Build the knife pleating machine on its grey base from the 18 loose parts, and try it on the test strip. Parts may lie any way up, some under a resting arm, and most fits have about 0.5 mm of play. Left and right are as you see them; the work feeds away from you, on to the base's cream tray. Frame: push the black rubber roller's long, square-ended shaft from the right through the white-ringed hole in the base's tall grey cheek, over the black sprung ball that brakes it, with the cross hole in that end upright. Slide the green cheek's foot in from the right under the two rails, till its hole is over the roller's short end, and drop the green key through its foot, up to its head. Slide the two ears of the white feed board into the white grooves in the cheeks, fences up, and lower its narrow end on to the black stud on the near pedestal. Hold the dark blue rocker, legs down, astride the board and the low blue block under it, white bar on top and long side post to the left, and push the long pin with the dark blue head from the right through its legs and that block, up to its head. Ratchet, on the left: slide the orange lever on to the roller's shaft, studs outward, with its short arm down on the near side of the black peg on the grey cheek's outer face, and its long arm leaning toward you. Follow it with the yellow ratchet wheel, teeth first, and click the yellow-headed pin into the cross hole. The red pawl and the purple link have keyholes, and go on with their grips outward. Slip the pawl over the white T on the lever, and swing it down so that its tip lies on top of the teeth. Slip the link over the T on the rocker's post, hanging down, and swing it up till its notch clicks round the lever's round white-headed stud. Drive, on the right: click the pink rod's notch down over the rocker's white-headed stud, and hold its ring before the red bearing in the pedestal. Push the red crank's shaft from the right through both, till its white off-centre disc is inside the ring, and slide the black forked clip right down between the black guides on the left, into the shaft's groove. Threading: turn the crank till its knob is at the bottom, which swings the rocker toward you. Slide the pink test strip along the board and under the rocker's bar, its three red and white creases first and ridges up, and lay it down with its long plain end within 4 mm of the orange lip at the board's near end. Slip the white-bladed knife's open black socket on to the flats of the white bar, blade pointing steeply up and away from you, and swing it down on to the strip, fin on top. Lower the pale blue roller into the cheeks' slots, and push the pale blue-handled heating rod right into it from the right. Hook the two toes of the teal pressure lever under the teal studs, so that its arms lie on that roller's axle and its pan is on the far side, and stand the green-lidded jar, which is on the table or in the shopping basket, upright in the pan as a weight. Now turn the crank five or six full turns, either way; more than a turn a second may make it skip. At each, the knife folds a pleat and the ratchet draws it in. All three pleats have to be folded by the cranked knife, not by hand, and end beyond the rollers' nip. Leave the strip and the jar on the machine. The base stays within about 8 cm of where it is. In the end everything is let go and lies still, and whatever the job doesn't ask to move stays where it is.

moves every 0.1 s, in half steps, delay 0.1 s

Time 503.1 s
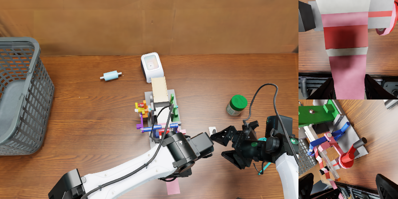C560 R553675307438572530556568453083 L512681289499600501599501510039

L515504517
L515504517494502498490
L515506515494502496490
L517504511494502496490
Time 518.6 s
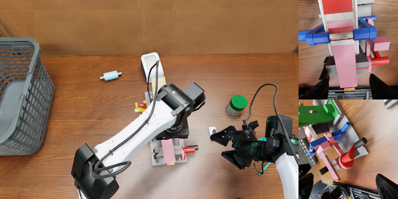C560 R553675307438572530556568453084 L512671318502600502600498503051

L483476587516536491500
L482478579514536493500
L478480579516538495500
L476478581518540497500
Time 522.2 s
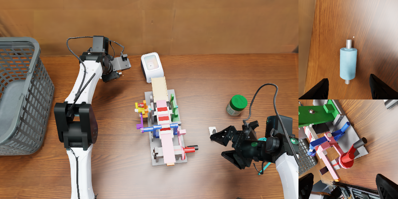C560 R553675307438572530556568453084 L451694399505588547533543416051

L470528502498508504500
L472524503500508504500
L472522503500506504500
L474526499498506502500
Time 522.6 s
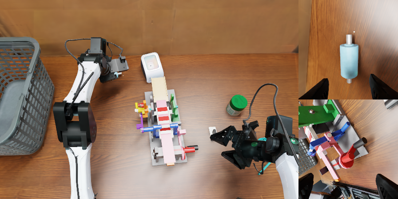C560 R553675307438572530556568453084 L449695400504588547529544415051

L478526497
L482526495
L486522495
L488520495
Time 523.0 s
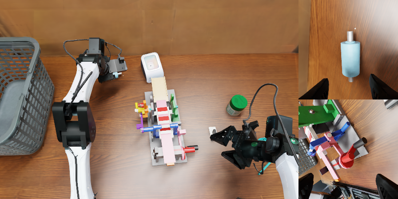C560 R553675307438572530556568453084 L448696401504588547528544415051

L488520497
L486520497
L488516497
L492512496
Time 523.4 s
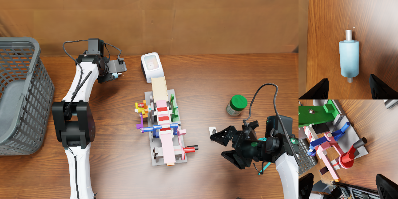C560 R553675307438572530556568453084 L446698400505589546528543414051

L498504498
hold
hold
hold
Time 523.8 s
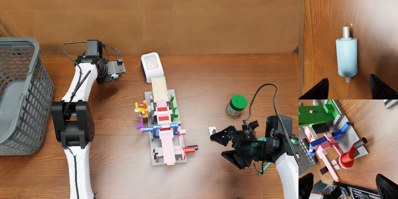C560 R553675307438572530556568453084 L446699400505589546527543414051

hold
L507516514
L511532523502502500500
L513536527
L511526527
L510506532508500502500
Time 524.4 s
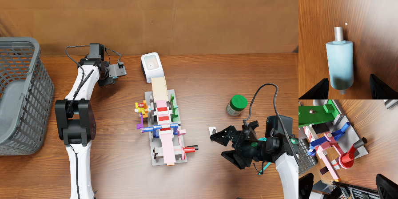C560 R553675307438572530556568453084 L446708401505590543527540412051

L508494534510500501500
L507496526508500500500
L507500522
L509504518
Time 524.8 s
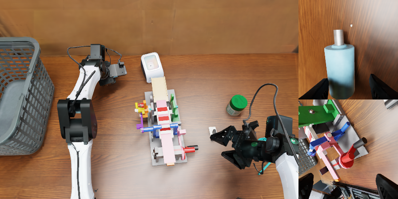C560 R553675307438572530556568453084 L446709404505589546527543414051

L509508516502500500500
L509512514
L509516514
L510514507
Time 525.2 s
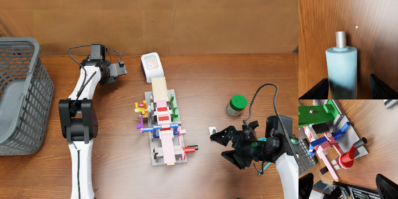C560 R553675307438572530556568453084 L446710407505588548527545415051

L510512505
L510510501
L510510501
L510508499
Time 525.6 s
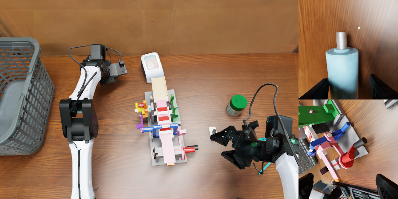C560 R553675307438572530556568453084 L446710407505588548527545415051

L510508499
L508506500
L508500502
L508498502
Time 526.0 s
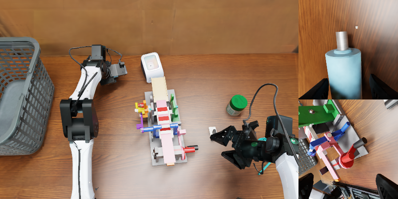C560 R553675307438572530556568453084 L446712407505588547527544414051

L506498502
L504498502
hold
hold
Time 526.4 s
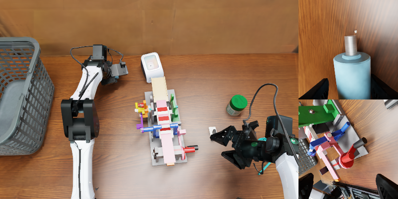C560 R553675307438572530556568453084 L447712407505588547527544414051

hold
hold
L498498500500500500481
L498498500500500502481
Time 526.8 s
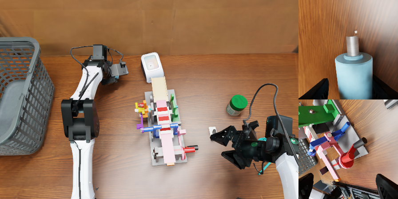C560 R553675307438572530556568453084 L447712407505589546527543414042

L498494502500500502491
L498492502
L498492504
L498494504
